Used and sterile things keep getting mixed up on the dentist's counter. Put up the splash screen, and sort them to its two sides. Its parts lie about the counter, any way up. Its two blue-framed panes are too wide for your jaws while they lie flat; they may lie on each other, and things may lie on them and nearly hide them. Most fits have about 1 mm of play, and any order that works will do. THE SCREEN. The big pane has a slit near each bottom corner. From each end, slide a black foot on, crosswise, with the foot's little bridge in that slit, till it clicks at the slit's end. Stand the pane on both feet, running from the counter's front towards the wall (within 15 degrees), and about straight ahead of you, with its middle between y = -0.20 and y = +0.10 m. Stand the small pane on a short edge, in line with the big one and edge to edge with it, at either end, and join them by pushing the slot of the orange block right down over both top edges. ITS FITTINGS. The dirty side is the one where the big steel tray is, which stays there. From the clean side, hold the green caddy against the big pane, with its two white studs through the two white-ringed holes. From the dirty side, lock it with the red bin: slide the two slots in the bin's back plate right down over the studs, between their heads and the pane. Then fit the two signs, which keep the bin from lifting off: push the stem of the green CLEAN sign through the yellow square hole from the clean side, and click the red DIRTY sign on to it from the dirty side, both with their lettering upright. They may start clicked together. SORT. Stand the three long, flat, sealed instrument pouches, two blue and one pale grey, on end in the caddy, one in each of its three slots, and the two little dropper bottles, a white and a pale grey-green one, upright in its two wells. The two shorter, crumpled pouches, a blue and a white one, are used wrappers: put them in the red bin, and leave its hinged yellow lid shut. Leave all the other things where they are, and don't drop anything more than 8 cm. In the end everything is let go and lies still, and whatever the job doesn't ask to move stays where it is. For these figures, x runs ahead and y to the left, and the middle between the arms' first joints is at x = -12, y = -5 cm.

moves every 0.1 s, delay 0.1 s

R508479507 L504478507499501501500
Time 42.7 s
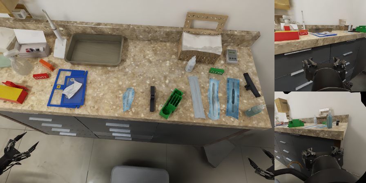C564 R643721275454528584588498548088e614704147 L365721289548525584587501450088e388709162

R517458515499500499500 L507457514
R521447520499500498500 L510443518500502503500
R521450518498501499500e525468517 L510446517499502504500e481470507
R522454520498501499500e524466518 L511450520499503504500e479466510
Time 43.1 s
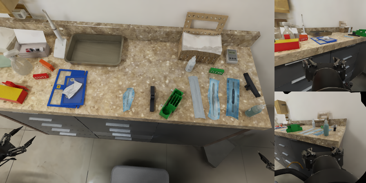C564 R649704281454529584588498548088e621698153 L367705294548527583586502450088e383704165

R521459523497501499500 L513457522498504504500
R519466529497501499500 L515465527498504504500
R519471533497501498500 L516470531498504505500
R515481535496501498500 L517481532497504505500e482471524
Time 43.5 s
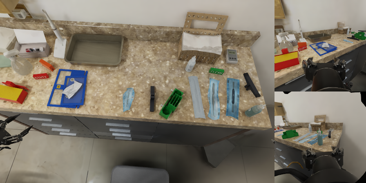C564 R656690290456533583588499547088e630688161 L372689302550532581584504446088e376694171

R512489534496502499500e514478528 L516490532497503505500e484471523
R510494531496502499500e511480524 L514497528496503505500
R508498531496502499500 L514498527496504505500
R507500534495502498500 L513499528497505506500
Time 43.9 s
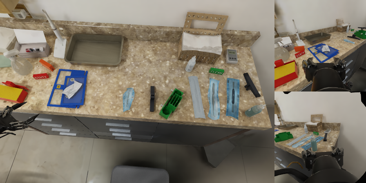C564 R661684304458538582589500546088e636679173 L379684315552538576581508441088e370684181

R505501535495501498500 L514501529497505506500
R503500521 L507501517498502503500
R503502521495502498493 L507501516497503504500
R503503529492503497493 L508502521495505507500e494482530
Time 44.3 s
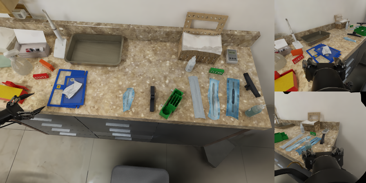C564 R664684317461545580590500544087e640674185 L384683325553546571576512436088e366678194

R495498534493501497494 L513500523495506507500
R494499531491503497488 L510501520495506508495
R494501531488505496489 L508501520494507510495
R489497527491502496493 L508498517495506507500
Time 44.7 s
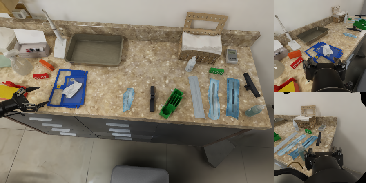C564 R664686327466556576592502540078e641670195 L388684332553555564570515430087e365673204

R488497523489503495488 L508499517495507508500
R492500521484506495489 L506501517493509512500
R490496517490503496492 L507497513496507508500
R499498509486506494490e480421518 L505497512496506507495
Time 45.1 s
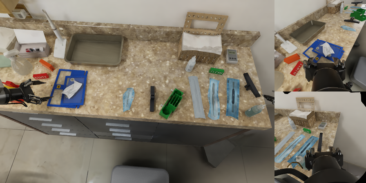C564 R656686339471569566593504537062e639657209 L392685340551569551557518420084e366666222

R502498507482508491491e465405530 L501503511493508511495
R499496505479508489487e450402542 L508504514492511513494
R502496501479509488491e439415551 L501506510491511515500e521433526
R503499499480507489488 L496508507490510517500e528432526
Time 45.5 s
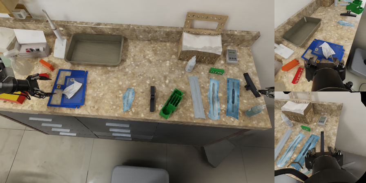C564 R652686343481585550595504530049e627628222 L396686344547579539543518412078e371654233

R499505498481506492492 L493508505491509517500e533438527
R501503501489504495495e459483540 L493511503491509515500
R505500500496502496500e478491518 L493513501491509515500
R507501497 L494513500492508514495
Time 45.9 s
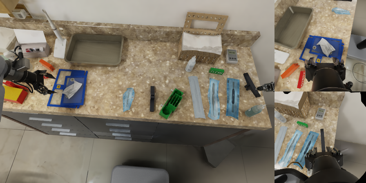C564 R651686344491594533597501523040e608614241 L396690347533592522525514404077e383631244

L496510500493507512495
L497509500494506509500e529480520
Re488495508 L497509499494505509500
Re486495510 L495509499495505509500
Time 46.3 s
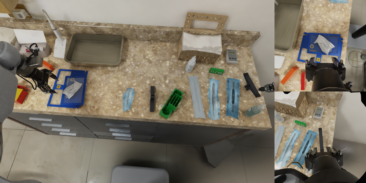C564 R652686343492594533598501522040e606613242 L396694347520597511512508401073e396621253

R503502498 L498508500495506508500
L499507500496505506500e523491515
L498504500497502504500
Re491497506 L497502500
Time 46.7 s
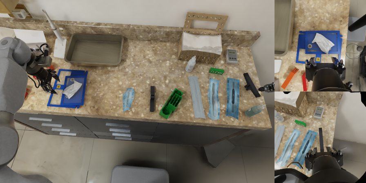C564 R652687343493595532598500522040e604612244 L396696347511599504504504400073e404618258

Re492497505
hold
hold
hold
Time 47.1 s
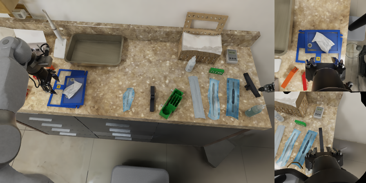C564 R652687343493595532597500522040e602612245 L395697347510599504505503400073e405618259

hold
hold
hold
hold
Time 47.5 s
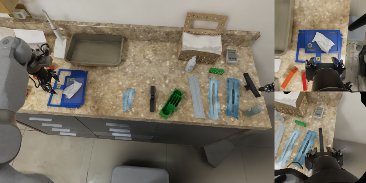C564 R652687343492594532598500522040e602612245 L395697347510599503505503400073e405618259

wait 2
R499510504 L500503500
R499519507 L500506500
R498522506 L500507499
R499519504500500501500 L500507499
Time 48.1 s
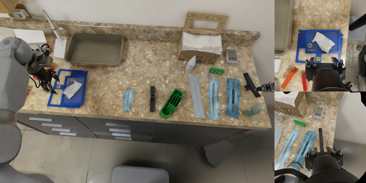C564 R652691345493594532597500522040e602613246 L396698348510599504504503400073e405618259

R500514503e494503509 L499505499e507494500
R500512502e491502510 L499505499e509493501
R502510500 L498505498
R500508501 L500504500
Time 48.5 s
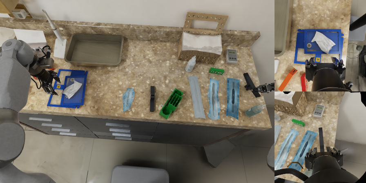C564 R651696347492594533597500522040e601614249 L395700347511599503505503400073e407617260

R499508502 L501504500
R499508502 L501504500
R499509502e492502509 L500505499e506495500
R499506501e490501509 L500503500e508494501
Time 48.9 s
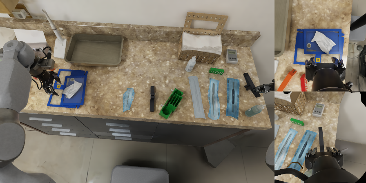C564 R651698348492594533597500522040e600615251 L396701347511599504504503400073e407617260

R501504498499501500461 L498501499
R501501498500501500461
R500501499500500500474
R500501499500500500482
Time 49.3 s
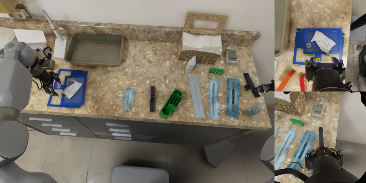C564 R651699348492594533598500522020e598615253 L396702347510599503505503400073e409616261

R500501499500500500482
R500501499500500500482
hold
hold
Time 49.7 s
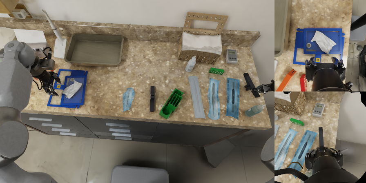C564 R651699348492594533598500522020e598615253 L396702347510599503505503400073e409616261

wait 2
L500502500
L500503500
L500503499
L500504499
L499504499
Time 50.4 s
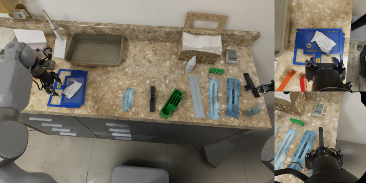C564 R651699348492594533598500522020e598615252 L396703347511599504504503400073e409616261

L499504500e507496501
L499504500e508495502
L498504499
L499505499
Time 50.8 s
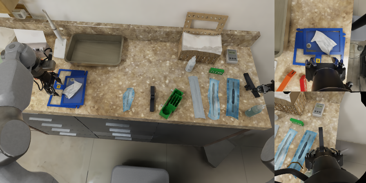C564 R651699348492594533598500522020e598615252 L396703348511599504504504400073e411615261

L500500500
hold
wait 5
R500485500 L502500499
R500470500 L504500499
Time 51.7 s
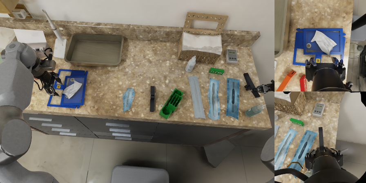C564 R651699348492594532598501522020e598615252 L396703348510599504505503400073e411615261

R502473503 L504500499
R491474503505497499490 L508500500
R479476498507495500490 L512500500
R468478496510493501490 L516500500e511491499
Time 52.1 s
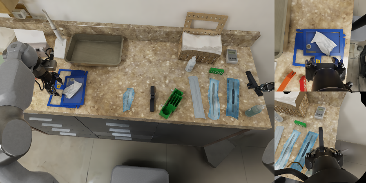C564 R649691347491593535597500524020e597611249 L398703347510599503505503400073e412614261

R463485494511493501490e484469467 L516500500e511491499
R462492491510493502490e486473468 L514500499
R464492490510493501490 L514500500
R464491491510492502490 L515500500
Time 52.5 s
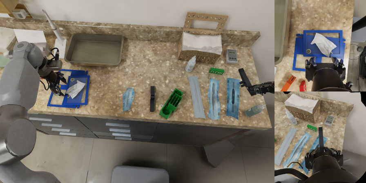C564 R635685345486587547594496534020e592600236 L403703348510599503505503400073e415612261

R462490492510492502490 L516500500
R463490493511493501490 L517500500
R463490492511493501490 L517500500
R463490492510492501490e506494466 L517500500
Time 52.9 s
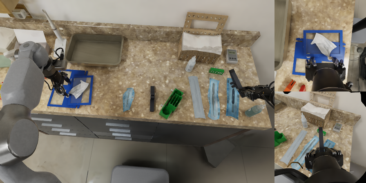C564 R622683342480580557590492542020e590594225 L408703348510599503505503400073e417611261

R463490492510492501490e508497466 L517500501e511493499
R463489493511492502490 L517500501e512493500
R464490492511493502490 L514500500
R465490492511493502490 L514500499
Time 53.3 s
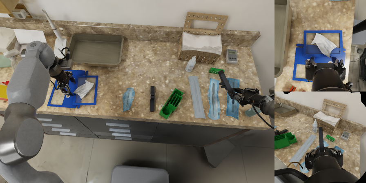C564 R605679339472569566585485551020e592592211 L415703348510599503505503400073e421609262

R464490492510492501490 L516500500
R465490492510493501490 L517500500
R465490493511493501490e510505478 L517500500
R465491492511492501490e513507479 L516500500
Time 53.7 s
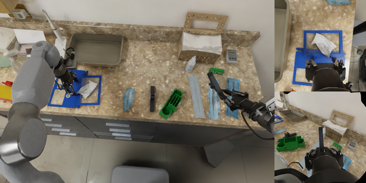C564 R591676336464559572579478557020e593592202 L420703348510599503505503400073e424608262

R464490492511492502490 L516500500
R465489493511493502490 L517500500
R465490492510493501490 L517500500
R466490492510493501490 L517500500
